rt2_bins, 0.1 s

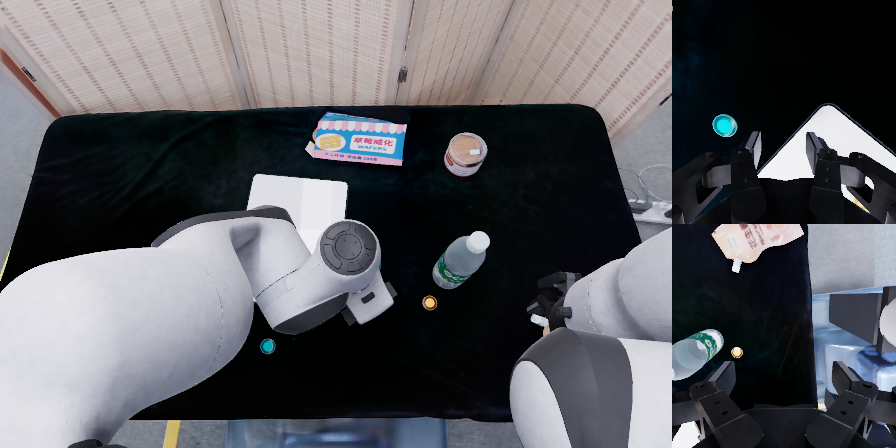R 327 -254 302, -3 0 -100, -100 2 3, 85. L 462 2 62, 15 1 -99, -59 80 -8, 41. Camera 240 -6 857, 39 4 -92, 8 -100 -1

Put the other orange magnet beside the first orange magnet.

0 128 128 128 128 128 128 0 126 120 128 130 125 115 131
